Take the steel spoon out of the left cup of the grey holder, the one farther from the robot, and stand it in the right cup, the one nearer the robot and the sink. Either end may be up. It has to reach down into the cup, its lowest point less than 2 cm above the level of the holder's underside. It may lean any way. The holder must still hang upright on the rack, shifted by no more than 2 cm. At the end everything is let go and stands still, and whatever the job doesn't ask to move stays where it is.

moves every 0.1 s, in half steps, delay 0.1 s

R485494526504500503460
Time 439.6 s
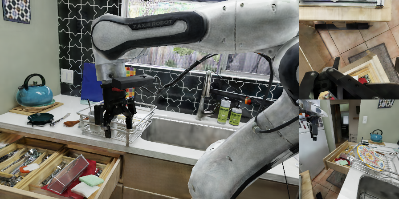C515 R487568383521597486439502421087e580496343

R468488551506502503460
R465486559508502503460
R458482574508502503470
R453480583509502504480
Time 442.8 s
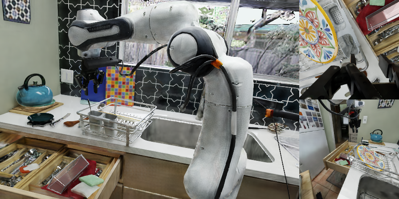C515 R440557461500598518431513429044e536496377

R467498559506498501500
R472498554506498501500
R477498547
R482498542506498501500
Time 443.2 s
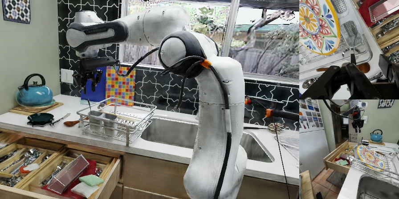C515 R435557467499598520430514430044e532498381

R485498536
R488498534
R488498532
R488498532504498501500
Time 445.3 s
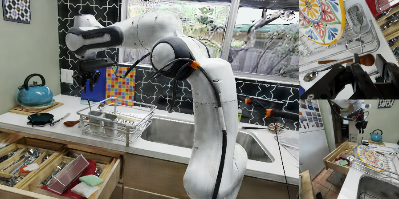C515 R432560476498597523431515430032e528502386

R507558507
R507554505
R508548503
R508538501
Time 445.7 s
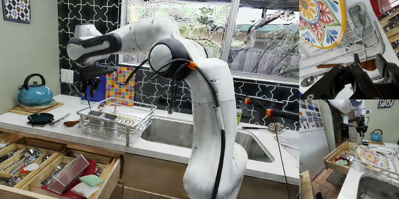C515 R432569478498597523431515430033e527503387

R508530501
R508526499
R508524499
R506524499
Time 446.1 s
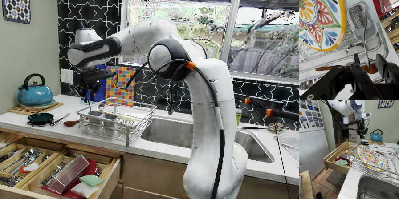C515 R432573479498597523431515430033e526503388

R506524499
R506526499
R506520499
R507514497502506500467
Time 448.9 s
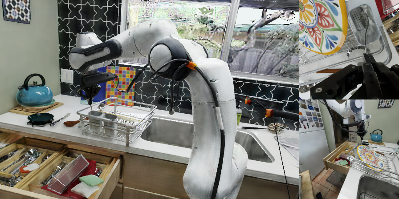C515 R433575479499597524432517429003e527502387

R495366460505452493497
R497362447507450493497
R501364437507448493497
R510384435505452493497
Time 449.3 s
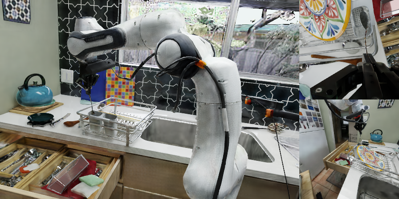C515 R433559473496596526449520416003e531499383

R518400436505456493497
R516432456503468496497
R513460474500480498497
R506480489498488498497
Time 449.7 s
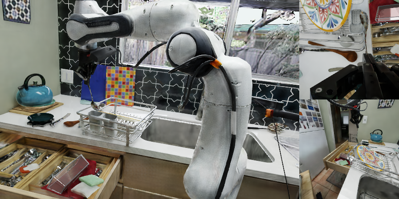C515 R434547465493596528464524410003e536496377

R501490494498492498497
R498490498498492500497
R496486499498492500497
R496484499
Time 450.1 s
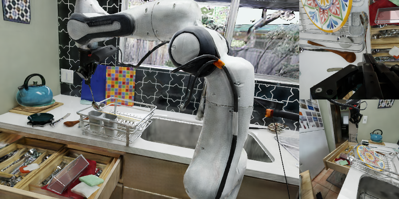C515 R435546464493596528468525409003e538495376

R498484500
R498488502
R498492502
R500498502
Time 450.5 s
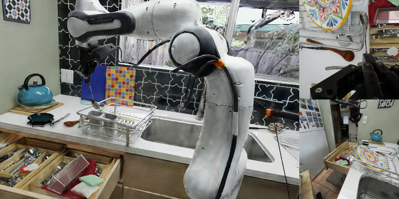C515 R435544463492596528470524408003e538495376

hold
R498502502
R498502502
R496502501
R496502501
R498502502
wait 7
R522498492
R544496483
R571500476502500502497
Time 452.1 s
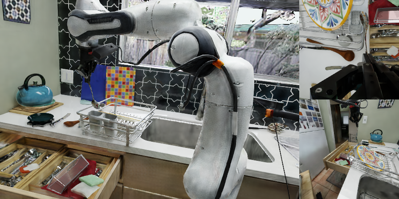C515 R435544464492596527470524408003e538495376

R593504466
R589520469
R578536475
R555552489
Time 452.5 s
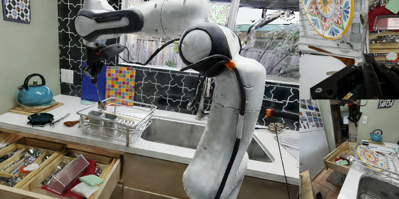C515 R444544461493596527469524408003e544493371

R538562505
R527566517
R524568525
R524570527
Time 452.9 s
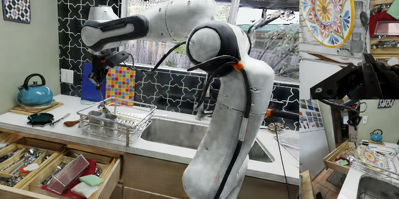C515 R449552462493596527469524408003e547492369

R519572528
R514576523
R511574516
R508558510
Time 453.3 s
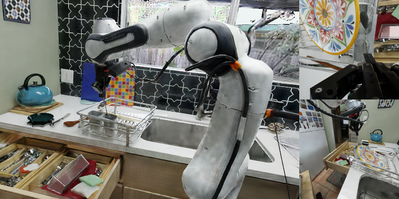C515 R451562466493596527469524408003e547492370

R507550505
R508540503
R508536503
R508532503
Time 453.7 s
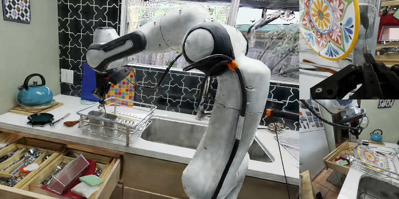C515 R451570467493596527469523408003e546493371

R508528503
R508526503
R509524506
R509524506
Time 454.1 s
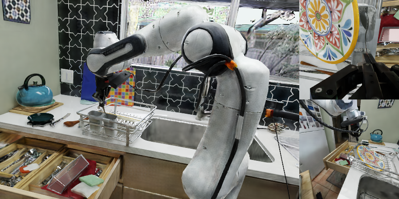C515 R451573467492596526469523408003e546493371

R509522506
R507516505
R508512503
R508508503
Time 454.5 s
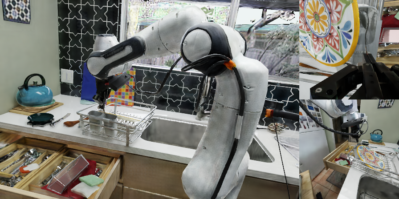C515 R452576468492596526469523408003e545493372

R508506503
R508504503
R508504503
R508504501
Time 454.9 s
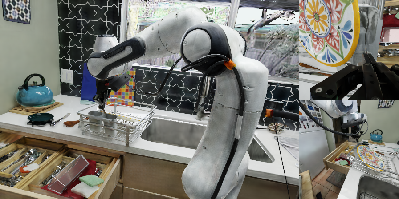C515 R452576468492596527469523408003e545493372

R506500499
R505498495
R505498495
R505498497
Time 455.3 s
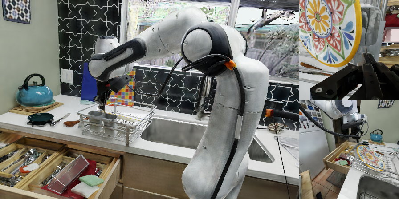C515 R452577469491596528469524408003e546493372

R502498498
hold
hold
hold
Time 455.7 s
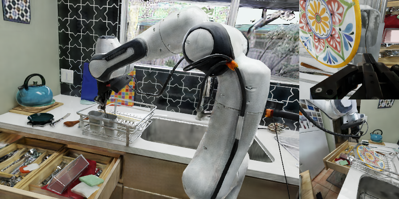C515 R453577468491596528470524408003e546493371

hold
R498498500500500500540
R498498500500500500540
R498498500500500500540
R500496500500500500540
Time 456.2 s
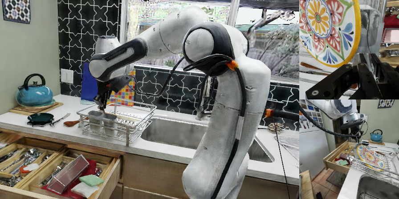C515 R453577468491596528470524408021e547493371

R501474494500500500540
R504454489500500500540
R510420475498500500540
R518394465498502500534
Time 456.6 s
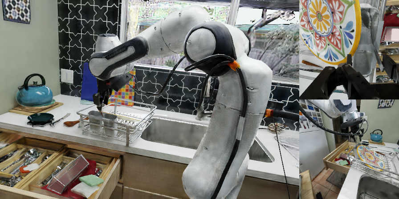C515 R453573468491595529470525408058e548492370

R524384458496500499525
R527386454496500499515
R519424463494500499506
R509462475494500499500
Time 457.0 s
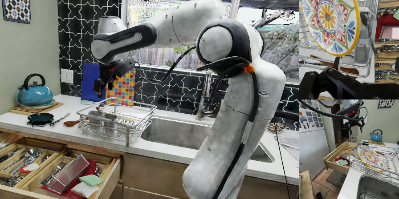C515 R456556463491595531469527409088e553491364

R499492484492500499500
R494508491492500499500
R491510492492500499500
R491510492492500499500
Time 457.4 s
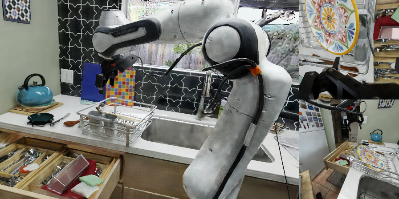C515 R458553462491595531469527409088e555491362

R491506494
R492502499
R494498501
R497496504
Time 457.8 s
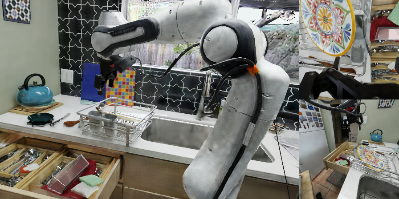C515 R457554460491596528469524408088e554491363

R500498502
hold
hold
hold
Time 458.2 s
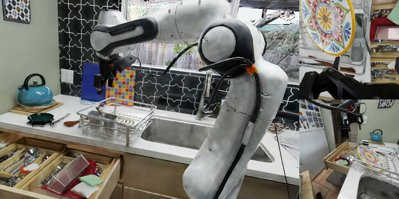C515 R456554461491596528469524408088e553491364

hold
hold
hold
hold
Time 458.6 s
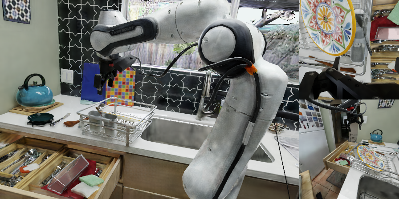C515 R457554461492596528469524408088e553491364

hold
hold
hold
hold
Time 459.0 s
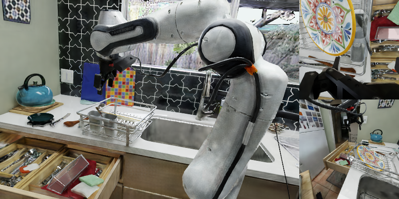C515 R456554461492596528469524408088e553491364

hold
hold
hold
hold
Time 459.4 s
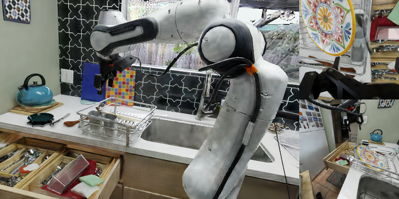C515 R456554461492596528469524408088e553491364

done
